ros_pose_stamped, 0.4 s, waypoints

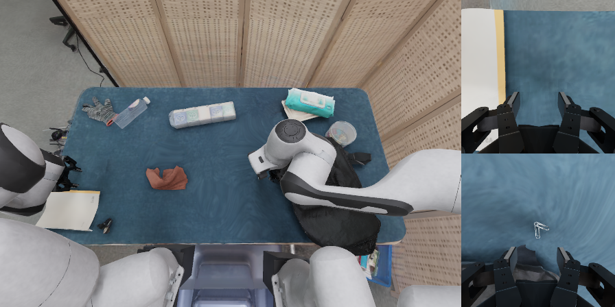R 376 -127 81, 0 -1 -100, 88 47 0, 52. L 301 638 33, 7 1 -100, 99 7 7, 50. Camera 134 2 851, 36 2 -93, 8 -100 0
right_pose: {position: {x: 0.3763, y: -0.1273, z: 0.0811}, orientation: {x: 0.516, y: 0.856, z: -0.003, w: 0.001}}
right_gripper: {position: 0.0521}
left_pose: {position: {x: 0.3006, y: 0.6381, z: 0.0335}, orientation: {x: 0.681, y: 0.731, z: 0.027, w: 0.023}}
left_gripper: {position: 0.0500}

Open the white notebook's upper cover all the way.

right_pose: {position: {x: 0.3761, y: -0.1273, z: 0.0810}, orientation: {x: 0.516, y: 0.856, z: -0.003, w: 0.001}}
right_gripper: {position: 0.0523}
left_pose: {position: {x: 0.2968, y: 0.6394, z: 0.0211}, orientation: {x: 0.683, y: 0.729, z: 0.024, w: 0.019}}
left_gripper: {position: 0.0502}
